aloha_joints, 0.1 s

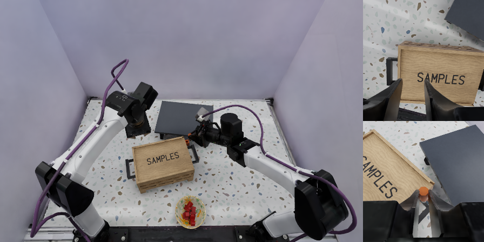R joints 28 84 52 10 -29 -14, 349 -37 203, 50 81 -31, 86 -52 4, 13. L joints -30 98 106 -78 -21 -44, 323 166 249, 46 16 -88, 31 -95 -1, 30. Camera -110 21 871, 62 -2 -78, -2 -100 2
[-0.529, 1.704, 1.851, -1.366, -0.374, -0.763, 0.35, 0.481, 1.459, 0.915, 0.180, -0.504, -0.239, 0.15]

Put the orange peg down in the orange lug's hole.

[-0.529, 1.704, 1.851, -1.366, -0.374, -0.763, 0.35, 0.441, 1.590, 0.816, 0.604, -0.594, -0.126, 0.00]
